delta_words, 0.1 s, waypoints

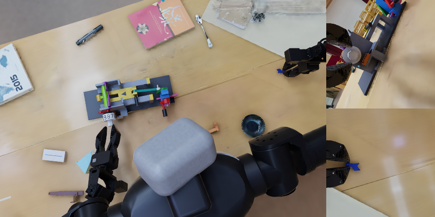R 495 1387 379, -27 96 -2, -9 0 100, 9. L -197 1295 137, 3 46 89, -89 42 -18, 31. Camera 1403, 0 99 16, 100 0 0

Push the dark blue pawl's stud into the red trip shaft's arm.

R left 36 up 20 near 19 tipnear 4 ccw 1 tipleft 5 close 9 L right 0 tipaway 1 open 2
